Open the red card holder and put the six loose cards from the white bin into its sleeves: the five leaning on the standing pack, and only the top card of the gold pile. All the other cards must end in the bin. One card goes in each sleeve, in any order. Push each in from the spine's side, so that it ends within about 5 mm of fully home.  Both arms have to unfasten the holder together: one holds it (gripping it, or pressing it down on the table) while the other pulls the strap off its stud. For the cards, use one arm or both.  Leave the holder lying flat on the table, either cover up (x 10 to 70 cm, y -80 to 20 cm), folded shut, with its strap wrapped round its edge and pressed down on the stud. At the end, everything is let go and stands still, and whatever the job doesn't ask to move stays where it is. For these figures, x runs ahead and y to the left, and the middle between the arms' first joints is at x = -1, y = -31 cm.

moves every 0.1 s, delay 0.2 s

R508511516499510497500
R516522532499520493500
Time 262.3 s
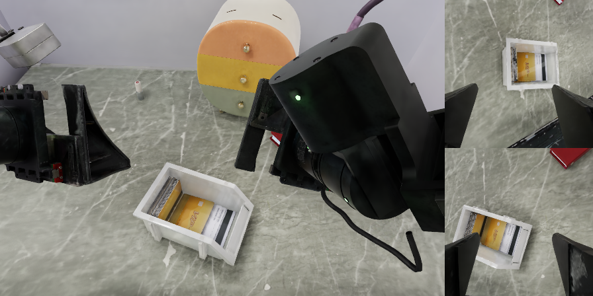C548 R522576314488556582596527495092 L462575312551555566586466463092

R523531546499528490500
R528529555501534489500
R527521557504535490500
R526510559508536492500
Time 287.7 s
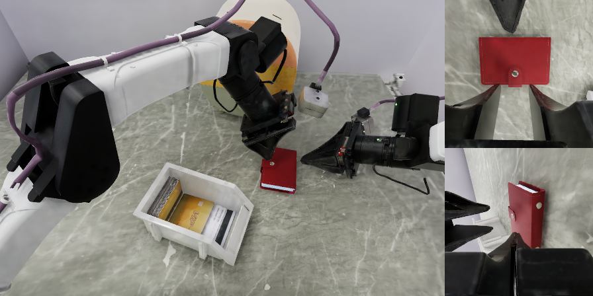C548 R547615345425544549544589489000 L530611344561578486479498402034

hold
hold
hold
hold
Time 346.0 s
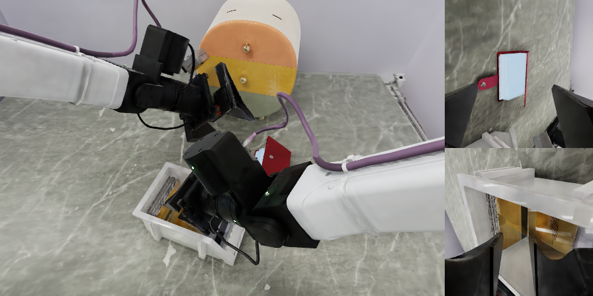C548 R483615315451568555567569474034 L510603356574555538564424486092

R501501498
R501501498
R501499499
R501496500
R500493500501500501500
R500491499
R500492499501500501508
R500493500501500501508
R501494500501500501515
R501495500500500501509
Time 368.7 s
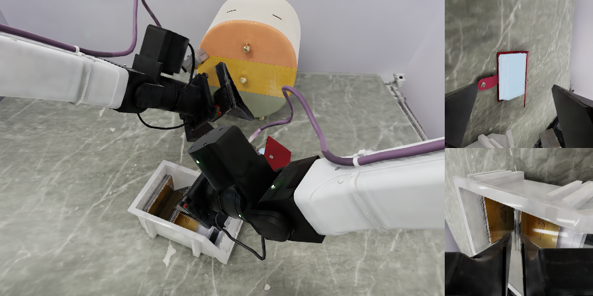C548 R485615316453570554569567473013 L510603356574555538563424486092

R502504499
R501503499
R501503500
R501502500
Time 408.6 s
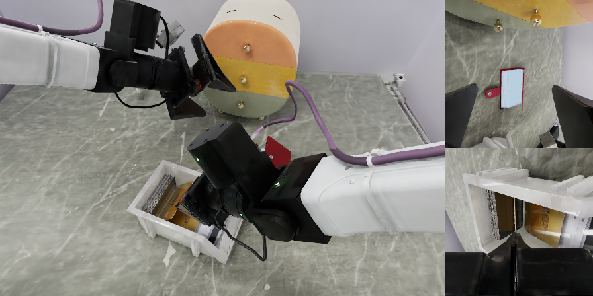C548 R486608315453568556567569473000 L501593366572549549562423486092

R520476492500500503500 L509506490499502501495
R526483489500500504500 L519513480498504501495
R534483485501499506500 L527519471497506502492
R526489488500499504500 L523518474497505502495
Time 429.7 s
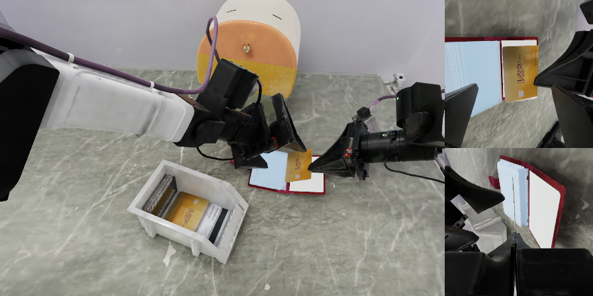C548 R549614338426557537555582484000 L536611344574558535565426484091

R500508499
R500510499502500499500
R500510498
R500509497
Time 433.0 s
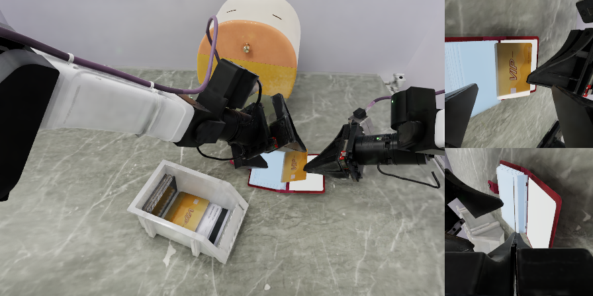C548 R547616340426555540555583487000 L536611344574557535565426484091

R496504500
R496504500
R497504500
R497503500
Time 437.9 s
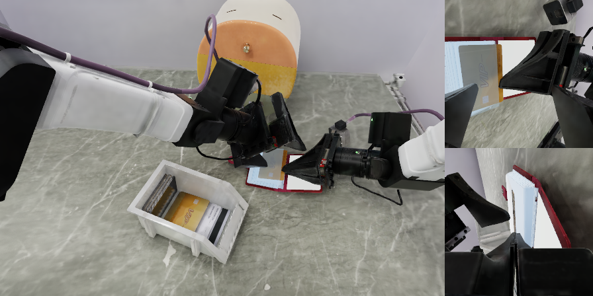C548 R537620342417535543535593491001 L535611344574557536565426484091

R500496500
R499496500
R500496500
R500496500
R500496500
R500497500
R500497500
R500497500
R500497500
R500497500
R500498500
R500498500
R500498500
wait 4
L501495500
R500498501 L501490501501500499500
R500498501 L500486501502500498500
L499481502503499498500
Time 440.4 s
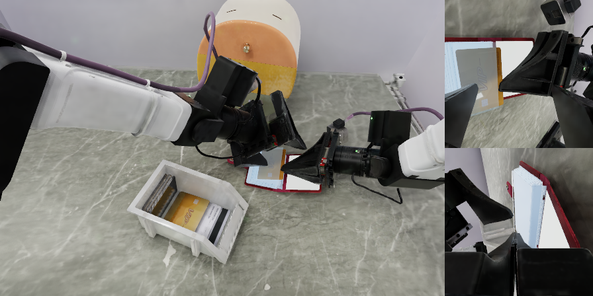C548 R536618341415533541533594492000 L534609343574557536565426484091

R503503503 L480488513501495499500
R503502502500502500500 L488492509501497499500
R504500502501502502500 L496494505
R504499501501502504500 L501496502
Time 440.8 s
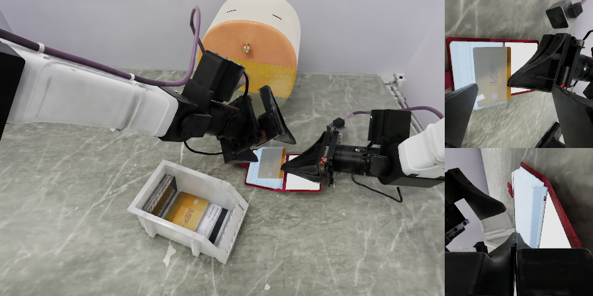C548 R536618342415533540533594492000 L529608346572557539566426487091

R505498501502502506500 L503497502501500500500
R503500498501501506500 L503498502
R504502495500500507500 L503497503
R504504493499500507500 L502497504
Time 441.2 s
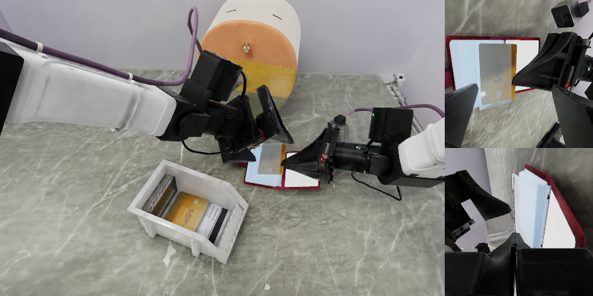C548 R536615344414529543530595495000 L529609346572557539566426487091

R504505492498500508500 L502497504
R505505492498500508500 L503497504
R504506493498500507500 L503497504
R503507493498500505500 L502497504
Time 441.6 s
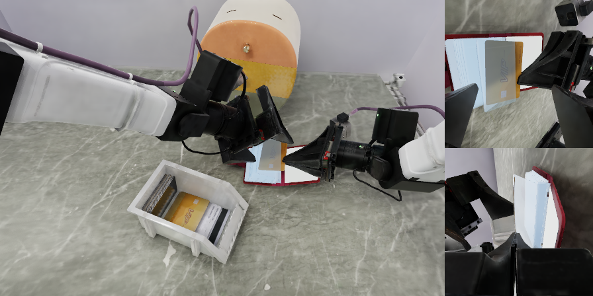C548 R537614344413524543525597497000 L529609346572558539566426487091

R503508493497500503500 L502496505
R503509492497500502500 L502497504
R503510492497500502500 L501499503
R502510493497500501500 L500502501
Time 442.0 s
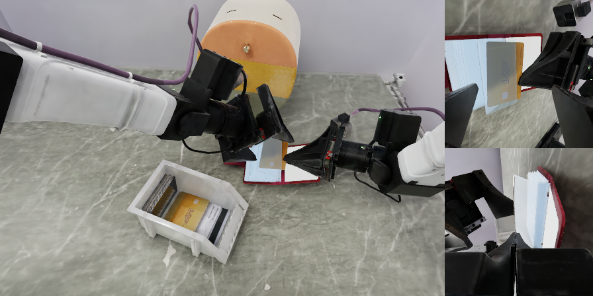C548 R537613344412521543522598498000 L529607347572557540566426487091

R501508495 L499504500
R500503498 L500504500
L500504500
L500503500
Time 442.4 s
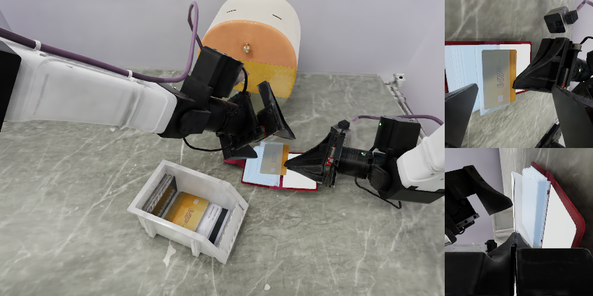C548 R537616342412521543521598495000 L529607347572556540566426487091

L500503499
L500503499
hold
hold
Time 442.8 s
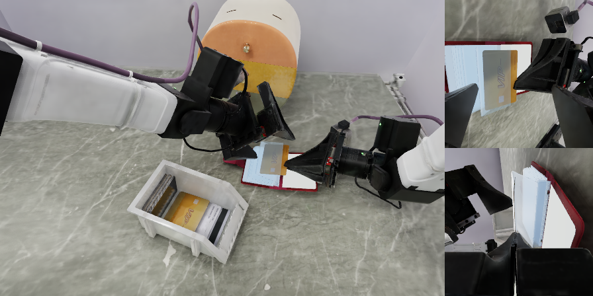C548 R537616342412521543520598495000 L529607347572557540566426487091

hold
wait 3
L499503500
L499506500499500500500
L499508499
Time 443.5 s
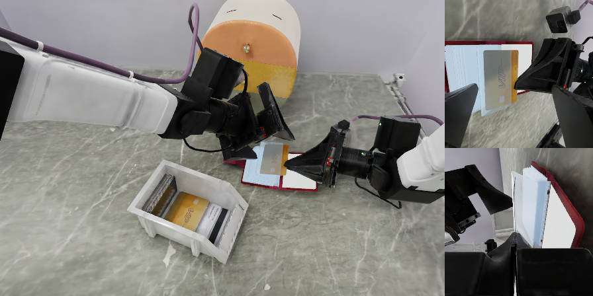C548 R537616342412521543521598495000 L529608347572557540566426487091

L500510499498500501500
L502507498
L504504498500501500500
L506501498
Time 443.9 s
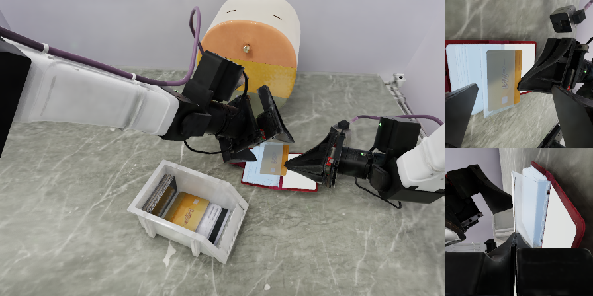C548 R537616342412521543521598495000 L529610347571558539567427488091

L507498499
L509496498501502499500
L511495498
L510497498
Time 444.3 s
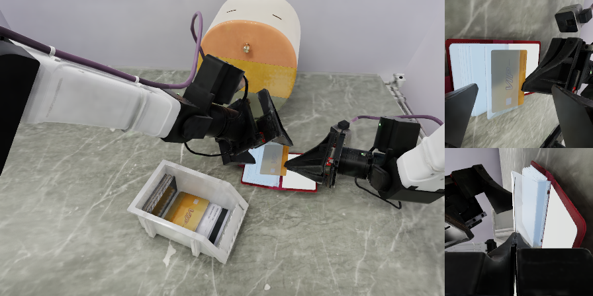C548 R537616342412521543521598495000 L529612347571559539567427488091

L507500498
L505503498500501500500
L504504499
R499500501 L504503499
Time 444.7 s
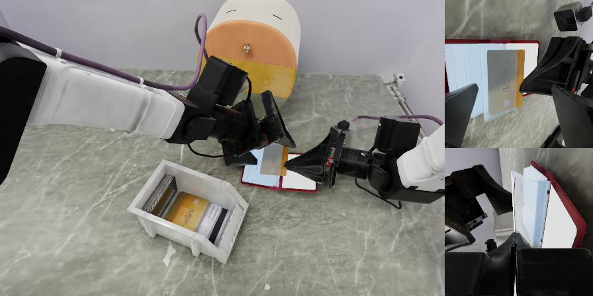C548 R537616342412521543521598495000 L531612347571559538567427488091

R498502501 L504503499
R496503501 L504502498
R495505502 L504503498
R495506502 L503503498
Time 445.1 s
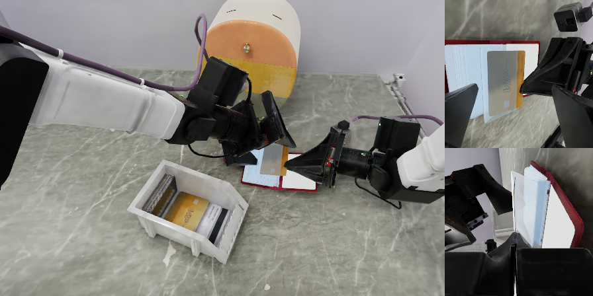C548 R537616342412521543521598495000 L531612347571559539567427487091

R494507503 L503503498
R495505503 L502502498
R495504502 L501502498
R495504502 L501502498
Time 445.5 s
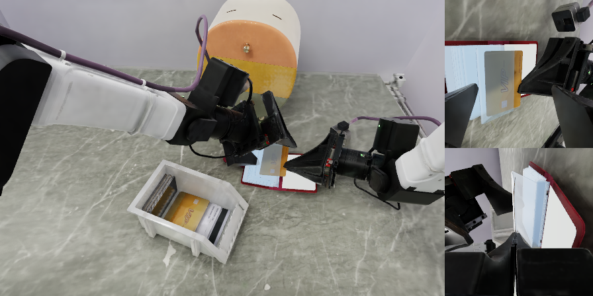C548 R537617342412520543521598496000 L532612347572558539567427487091

R496503502 L500502498
R496504502 L500502498
R496503502 L499502499
R498503502 L499502499
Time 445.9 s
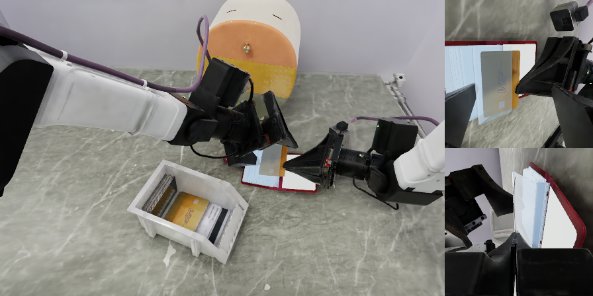C548 R536617342412520543520598496000 L532612347572558539566426487091

R499503501 L499502499
R500503501 L499502499
R500502501 L499502499
R500502500 L499502499
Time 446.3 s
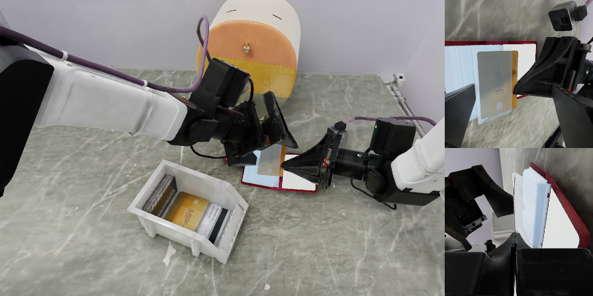C548 R536617342412520543520598496000 L532612347572558539566427487091

R500502500 L499502499
R500502500 L499502499
R500502500 L499501499
L499502499
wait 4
R500502500498500492508
R500503500496500484508
R500502501495500478510
R501492503498498475506
R503492501497498474510
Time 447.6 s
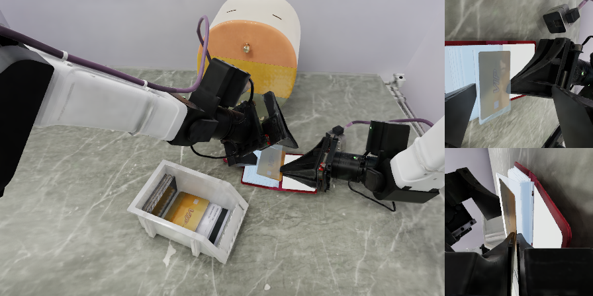C548 R535621342416533543531594490006 L532612347572558538566426487091

R504494499496498474506
R505495498495499475510
R505495497495499475507
R510490496496499483505
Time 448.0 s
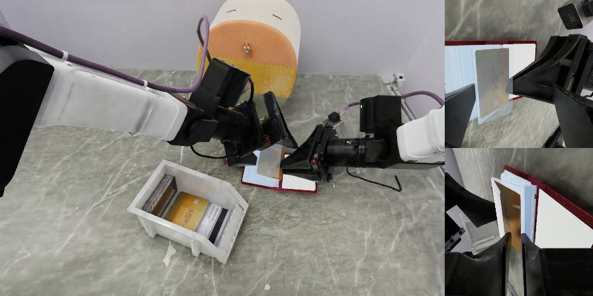C548 R536620343426555540555583487016 L532612347572558538566427487091

R514482497499499491500
R520474500501500497500
R520470502503501500500
R516471506504501502500
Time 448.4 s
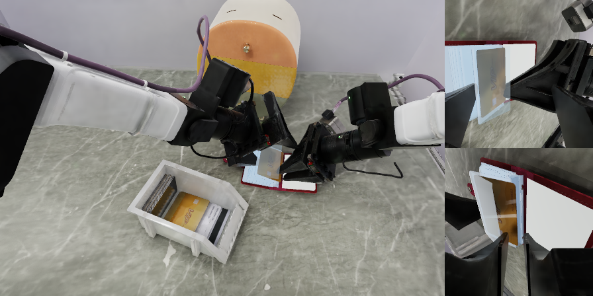C548 R537622339436569533568571483021 L532612347572558538566427487091

R509473507506501503500
R503476508506500504500
R502477509506500504500
R501477510506500504500
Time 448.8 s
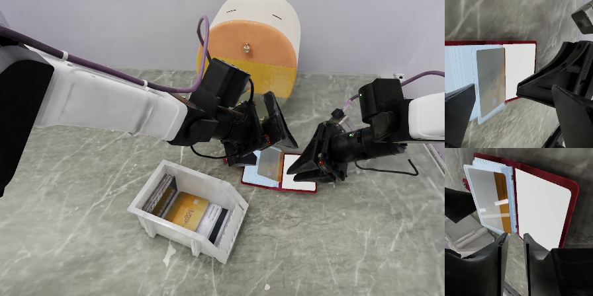C548 R541620338437571532569570481021 L532612347572558538566427487091

R501477510506500504500
R501478510506500504500
R500483508505500504500
R498491503502500504500
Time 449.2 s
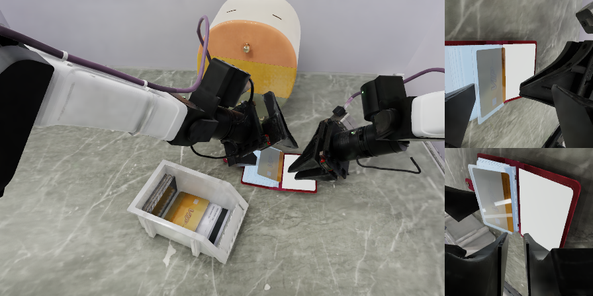C548 R542617340437570535569570483021 L532612347572558538566427487091

R497498499500499503500
R497501499
R499501499
R500502500
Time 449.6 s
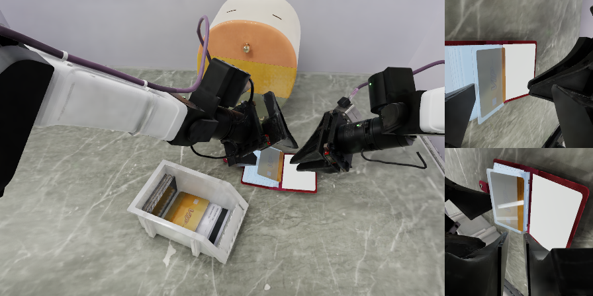C548 R541614341435567536567573486021 L532612347572558538566427487091

R500503500
R500503500
R500503500
R500503500
R500503500
R500503499
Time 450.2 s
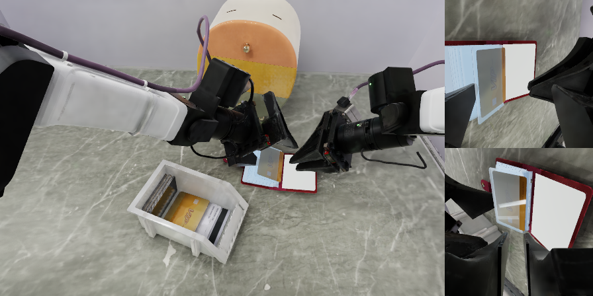C548 R541614341435566536567573486021 L532612347572558538566427487091

R500503499
R500503499
R512496492501504502505
R523489486503507503505
R532483480504509505500 L500500499
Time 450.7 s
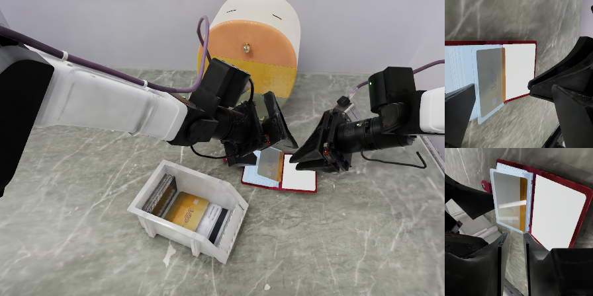C548 R541614341435566537567573487022 L532612347572558538566427487091

R534473476506508505507 L500497499
R530470474507505505507 L500494500
R525474467505502504505 L500491500500500499500
R521481459502499503507 L501487501501500498500
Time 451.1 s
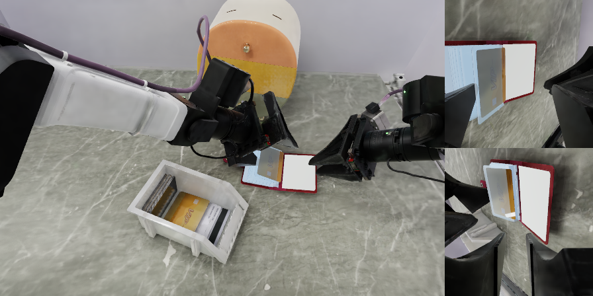C548 R553609336438562548562576482032 L532612347572558538566427487091

R519485454500497502507 L501484501
R516486451499496502505 L501482501502500497500
R508492461498495502500 L506477498503501497500
R499496471498495502500 L511472495504502496500
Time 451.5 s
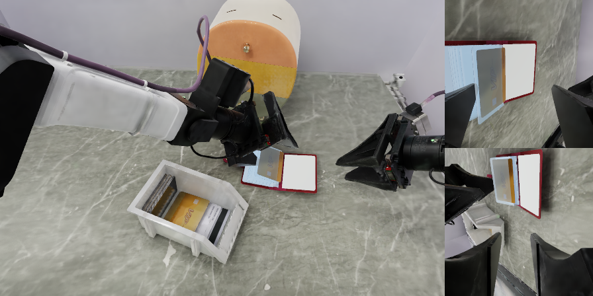C548 R562602328439559553560578482039 L532612347572558538566427487091

R492501480497494502500 L525472493503500496500
R491501485498495502500 L539470491502498495500
R493500488499496502500 L550477490503498497500
R493500490499497502500 L555482496505497497500
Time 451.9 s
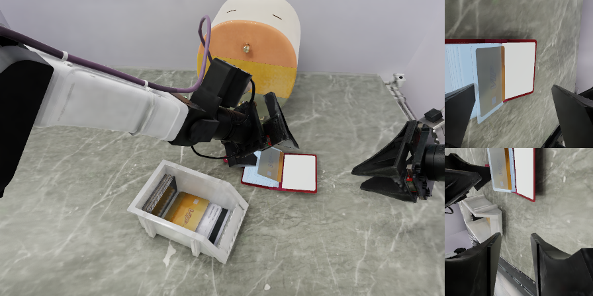C548 R564602323438560551560578482039 L534612344571560537568428487091

R494500491499497501500 L542485506506496497500
R496499494 L528487512506495497500
R497498497 L520482515507495495500
R498499500 L520484514507496494500
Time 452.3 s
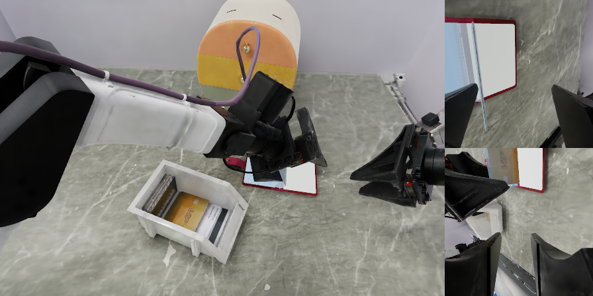C548 R563602320436559549560578483039 L545616338569564535571431487091

L520469514509496491500
L519455515511497488500
R486498498500502500500 L508448516509497487500
R472495495500503499500 L497442517507497487500
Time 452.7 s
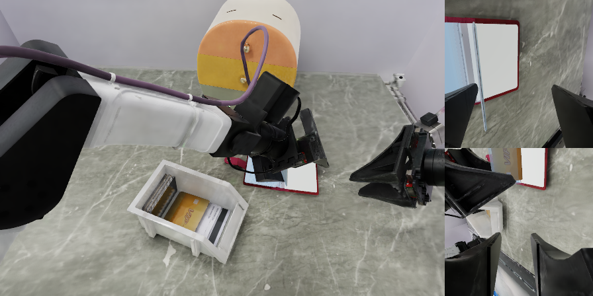C548 R562601320436559549560578483039 L546616338567565535572432487091

R460493493500505498500 L487436518505497486500
R474493500500507497500 L489436517506497487500
R478495506499511496500 L480437521507497487500
R478498508498513496500 L475439522508497487500
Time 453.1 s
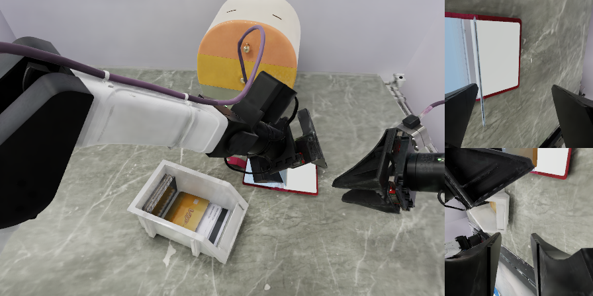C548 R549599315433558546560579488039 L543615337568565534572431489091

R469499504498513496500 L468442519509499488500
R478498506499512496500 L477444520510499488500
R480496511500514496506 L478446522512499488500
R479496513500516496506 L478447521513500488500
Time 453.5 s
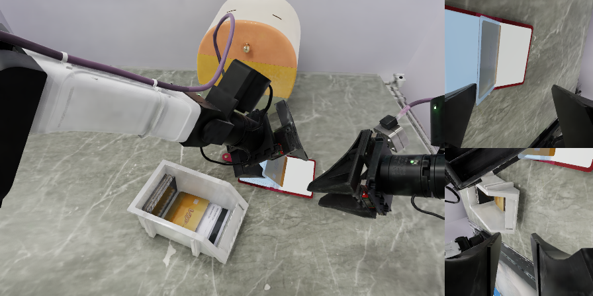C548 R538598312435560546562577486039 L532612340567567534572431494091

R469496509500515496500 L472448519513501488500
R478495510501514497500 L481446522514501487500
R480494514501517497500 L481445528515500487500
R478494516502518497500 L482445530516501486500
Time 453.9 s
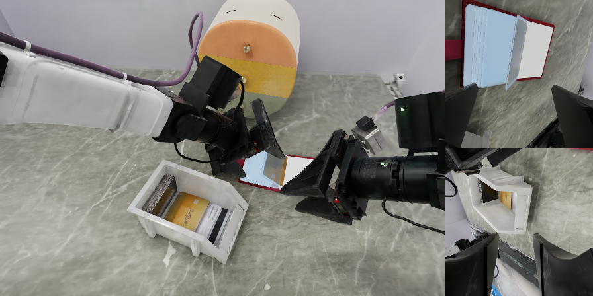C548 R527596309437563545564575484044 L520613340565568532573432497091

R468491513503517496500 L476447530516501487500
R475489516504515498500 L483446529517501487500
R476486523505517499500 L486440537519499487500
R472482527506518499500 L490436541520499486500
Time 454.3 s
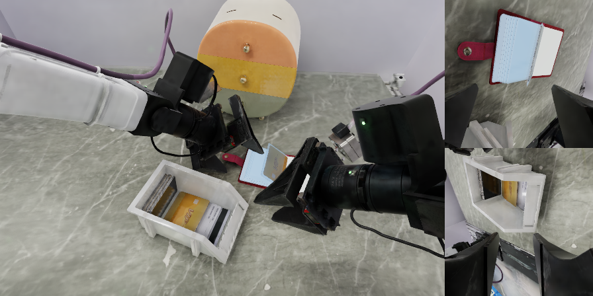C548 R517598304441568544567571480044 L511614344566568533572431499091

R477481527507516500500 L496437537520500487500
R469480523507515501500 L491435543520498487500
R483482526507516502500 L498435538520499488500
R489484527507515502500 L504436533520500488500
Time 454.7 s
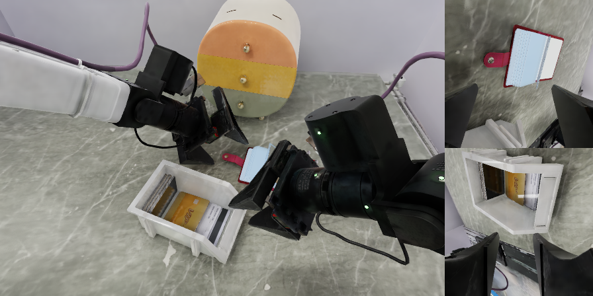C548 R510597305446570547568569476044 L505613349566566535571430499091

R494484525507512502500 L508437529520500488500
R484485527507512502500 L501434537520499488500
R483485525507510502500 L501435536520499488500
R485485523507509503500 L502435536520499489500
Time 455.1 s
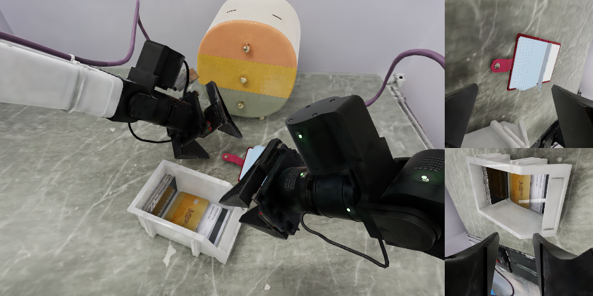C548 R508597306450570550568568473044 L504612351567565536570429499091

R479485524507510503500 L495435542521498489500
R483484525508510504500 L499437536520499490500
R473485525507509503500 L493435543520498490500
R466488528508509504500 L496439538519498490500
